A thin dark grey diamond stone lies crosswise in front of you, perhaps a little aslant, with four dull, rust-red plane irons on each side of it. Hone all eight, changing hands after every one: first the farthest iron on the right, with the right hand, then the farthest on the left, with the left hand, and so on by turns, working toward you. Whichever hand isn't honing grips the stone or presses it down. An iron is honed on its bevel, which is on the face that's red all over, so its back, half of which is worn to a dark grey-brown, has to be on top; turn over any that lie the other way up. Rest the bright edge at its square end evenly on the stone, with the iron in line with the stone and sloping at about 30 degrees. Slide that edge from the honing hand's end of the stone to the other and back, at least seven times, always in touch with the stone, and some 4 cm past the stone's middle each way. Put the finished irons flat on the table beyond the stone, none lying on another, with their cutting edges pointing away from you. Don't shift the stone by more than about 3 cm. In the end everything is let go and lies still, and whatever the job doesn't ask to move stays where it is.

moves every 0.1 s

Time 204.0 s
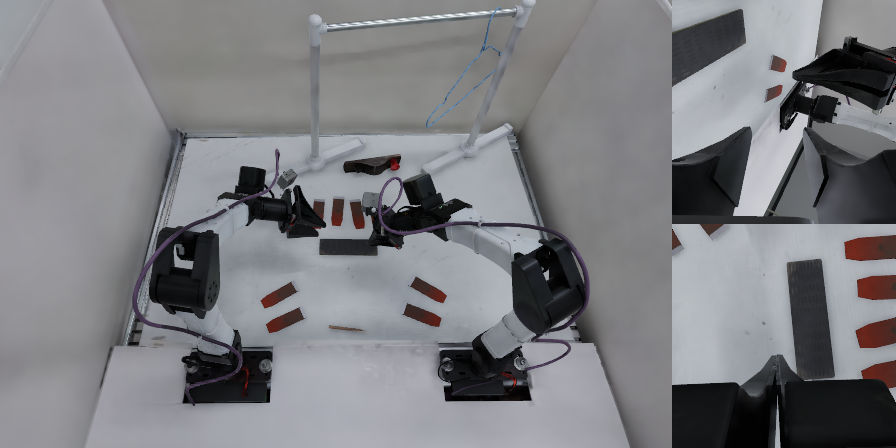C560 R514714365419559504508504600000 L484707373590542512542409503043

R475478511508491510500 L508489493502506494500
R476479511508491510500 L509489493502506494500
R476479511507491510500 L509490494502506494500
R477479510507492510500 L508490494502505494500
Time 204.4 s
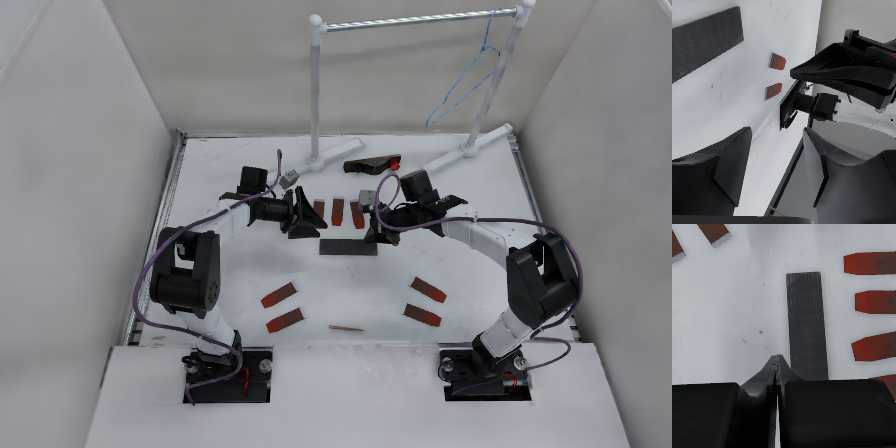C560 R512713366418557501504503600000 L485707372590541511541409502043

R479479508507493509500 L507490495502505494500
R482480506507494508500 L506490496502504494500
R483480506507495508500 L506490495501504494500
R484481506507495507500 L506490495501504494500
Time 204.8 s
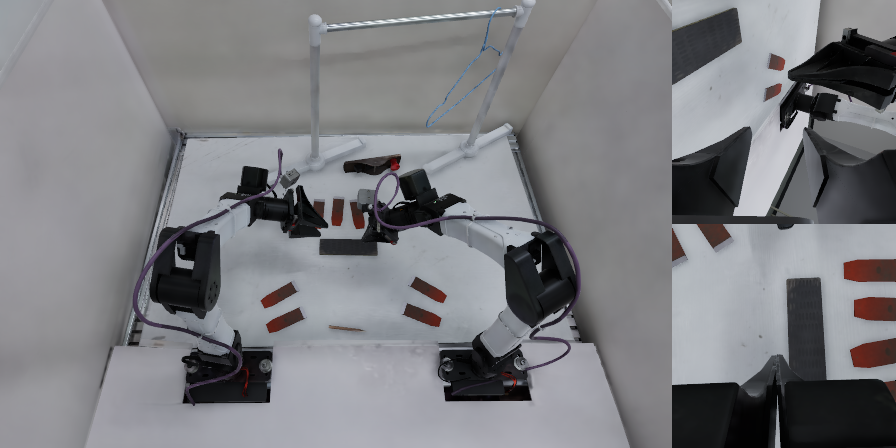C560 R511713366417556500502503600000 L485707373591541511541409501043

R484481507507495507500 L505491495500504495500
R486483506506496507500 L503494495500503496500
R491489504504497505500 L501496497500502498500
R496496502501499502500 L500498499
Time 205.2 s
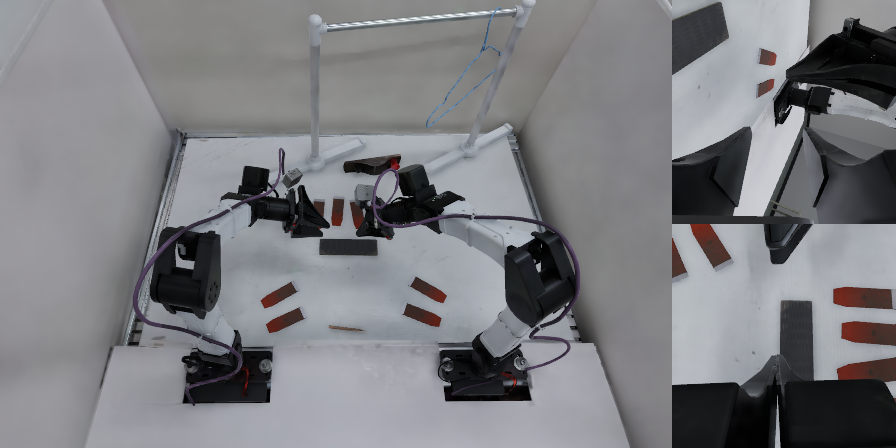C560 R507708368414550500498497600000 L487705372593537508537407499043

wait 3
R501501499
R501501499
hold
R501501499
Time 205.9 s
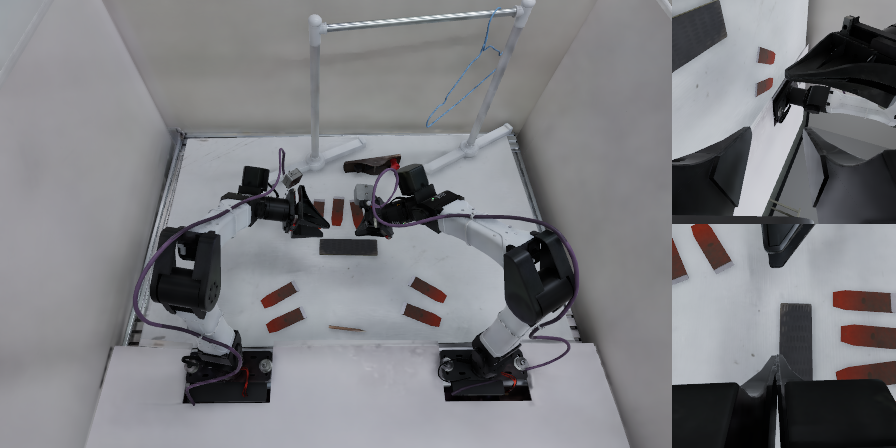C560 R506708368413550500498497600000 L487705371593536508536407499043

R502501500
R502501500
R502501500
hold
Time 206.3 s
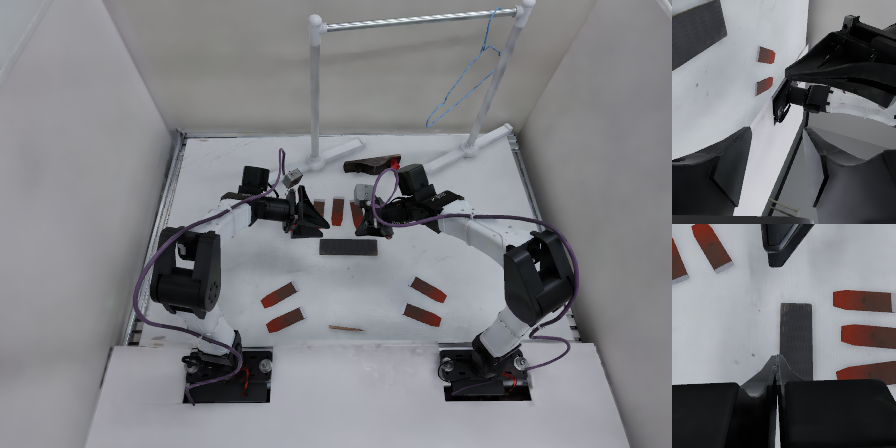C560 R506708368413550499498497600000 L487705371593536508536407499043

hold
hold
hold
hold
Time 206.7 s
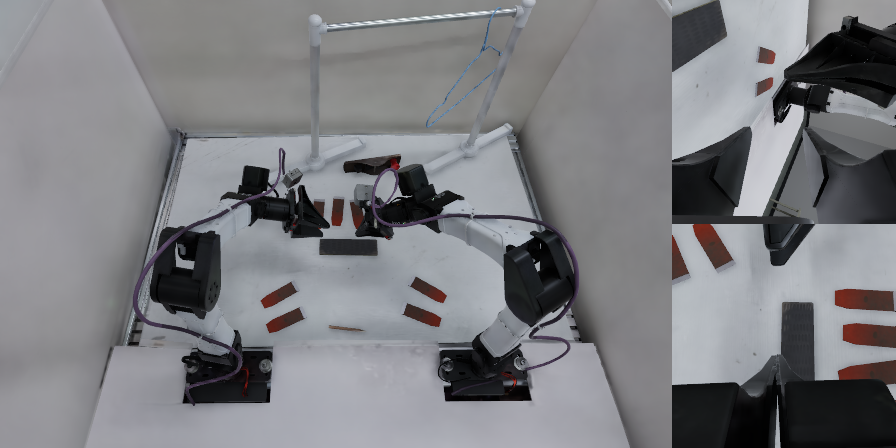C560 R506708368414550499498498600000 L487705371593536508536407499043

R510499496500506497540
R519497491499511494540
R531501483497515492540
R539505476496516492519
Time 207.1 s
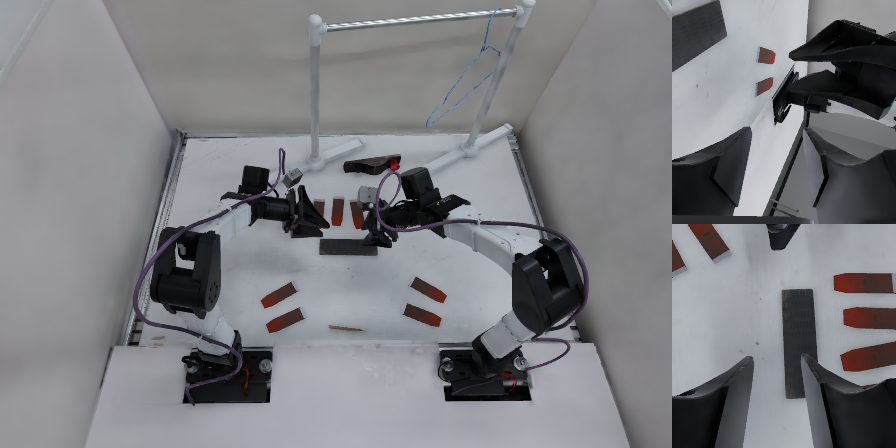C560 R511708365416554505505498600044 L487705371593536508536407499043

R543511475496517492515
R544519476495517491508
R545523478494518490500
R544523479494518490500
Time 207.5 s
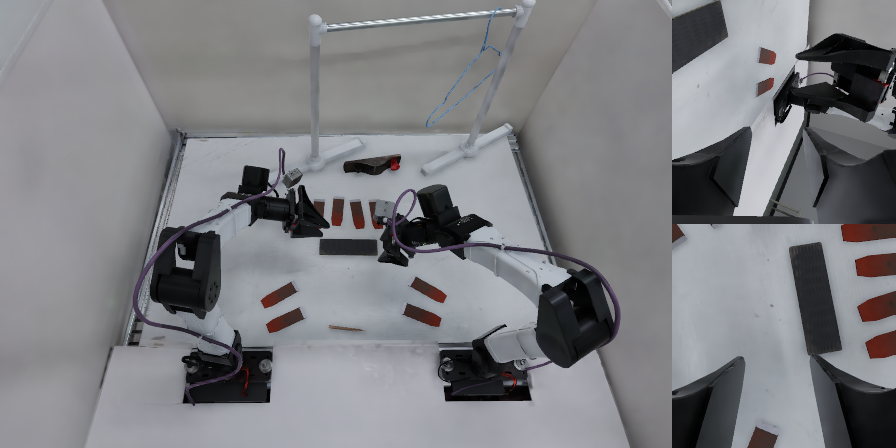C560 R522711357422561515518499598055 L487705371593537508537407499043

R544524479495519491500
R544526478495519491500
R544527478495519491500
R543528479495518491500
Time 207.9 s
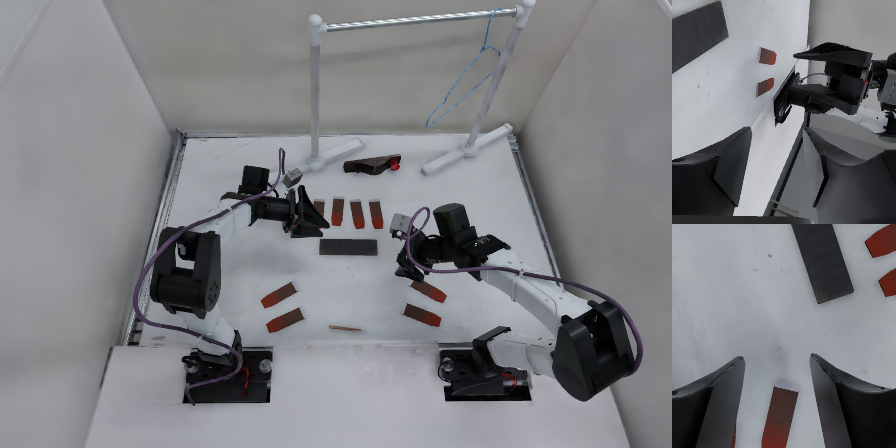C560 R534717351430567524533500594055 L487705371593537508537407499043

R543529479495518490500
R542531478494518490500
R540531478494517491500
R537531480495514493500
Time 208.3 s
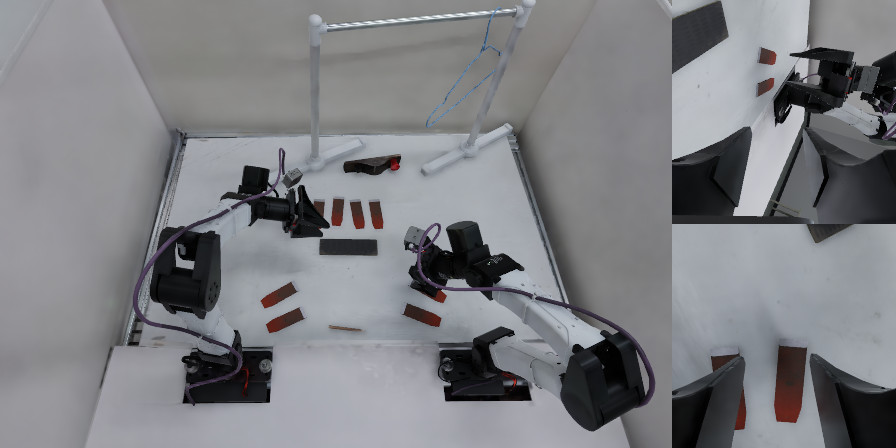C560 R544723345439573531545499589055 L487705371593537508537407499043

R532529483496512494500
R526525486496510495500
R521521488497507496500
R517519490498505497500
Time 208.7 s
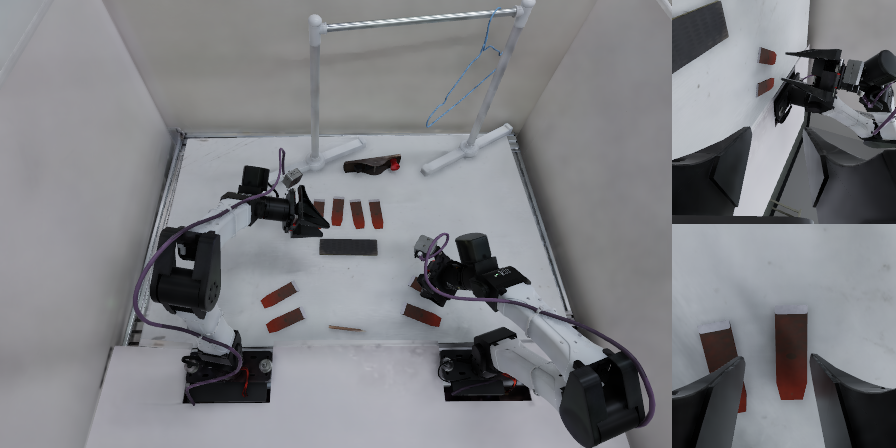C560 R552729341446576535554500584055 L487705371593537508537407499043

R514518491498504498500
R511517492499502498500
R509516494
R508515495
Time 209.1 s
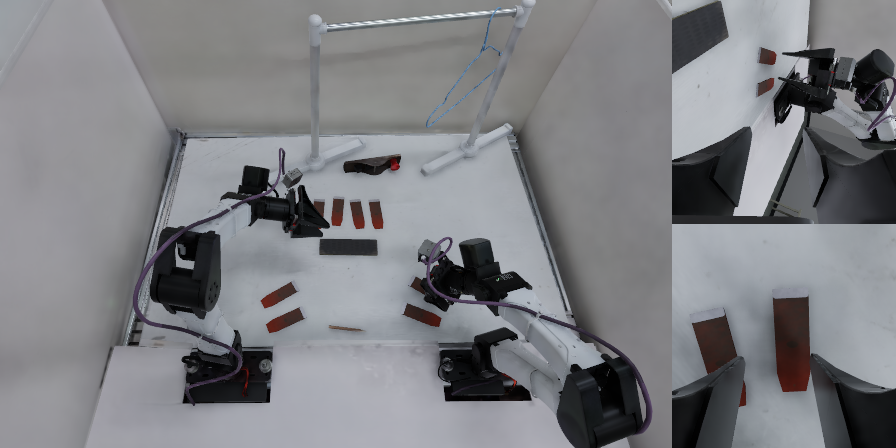C560 R555733339448578535556501583055 L487705371593537508537407499043

R507515495
R506512497
R504509499
R502506501
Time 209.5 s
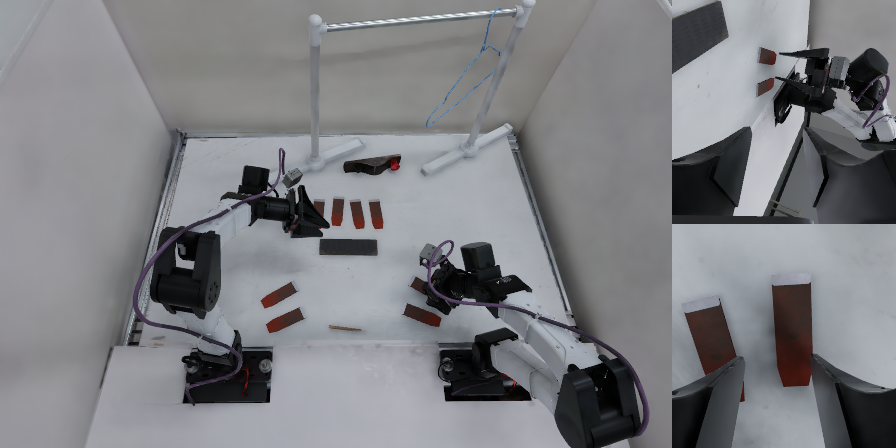C560 R556735338449579534556501583055 L487705371593537508537407499043

R501504501
R500504500
R500505500
R500505500
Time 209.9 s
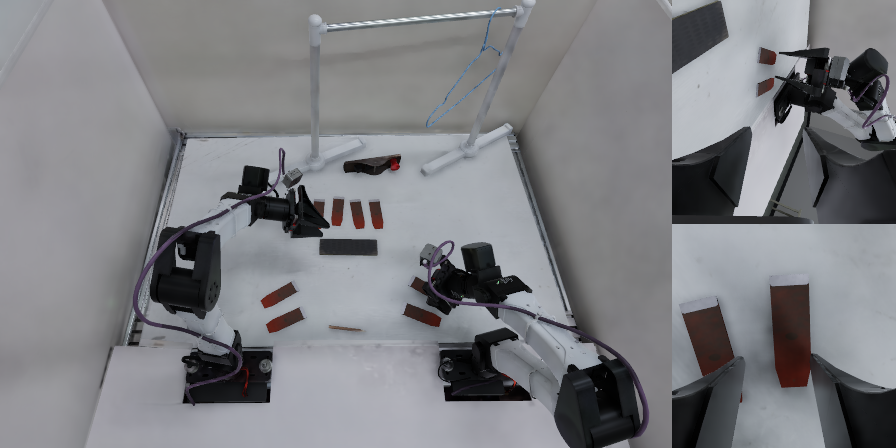C560 R557736338449579535556500583055 L487705371593537508537407499043

R500504500
hold
R499499501
hold
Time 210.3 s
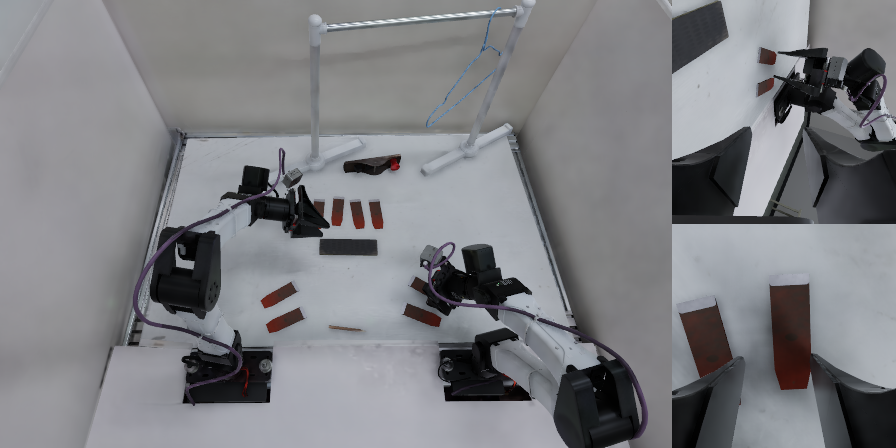C560 R556736338448578536556499583055 L487705371593537508537407499043

hold
hold
hold
R503503505499498500500
R506505511499496500500
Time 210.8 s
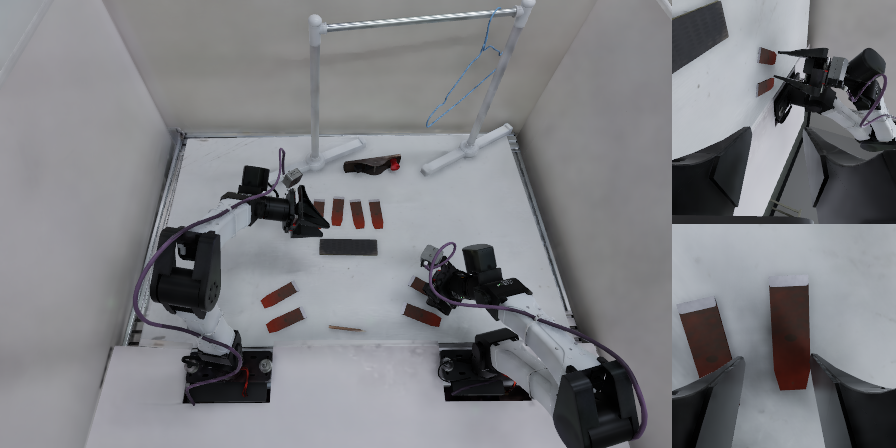C560 R557736339448577536556499583055 L487705371593537508537407499043

R506507510499497500500 L499499500
R502505508500496500500 L498499500
R497500508503496501500 L498499499
R497499508504497501500 L498499499
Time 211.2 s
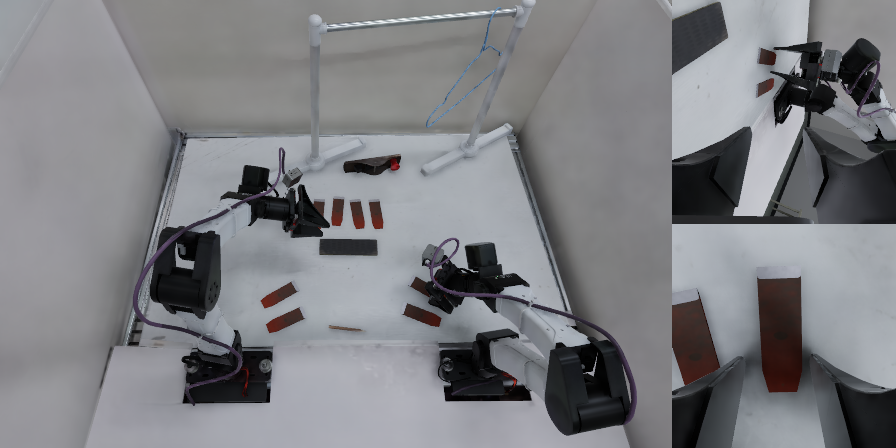C560 R559739340447578533554501584055 L487705372593537508537407499043

R497501505502498501500 L498499498
R498504502 L497499498
R499505500 L497499498
R499506499 L496499498
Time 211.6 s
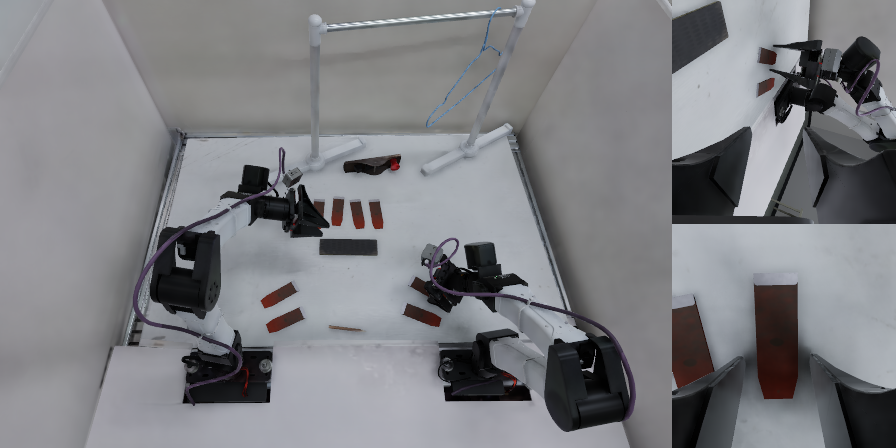C560 R558740341447578534553500585055 L487705371593537508537407498043

R499506500 L496498498
R500507499 L495498498
R500509497 L495498498
R501510495 L495498497
